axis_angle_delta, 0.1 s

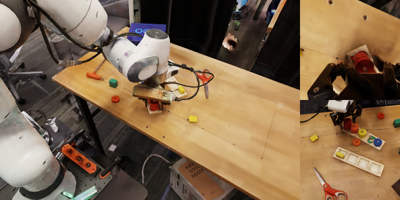R 459 -75 26, 0 -1 -100, -44 90 -1, 59. Camera 20 -427 698, 50 43 -75, 65 -76 0

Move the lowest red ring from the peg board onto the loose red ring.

position: 0.0 0.0 0.0; gripper: 1.9
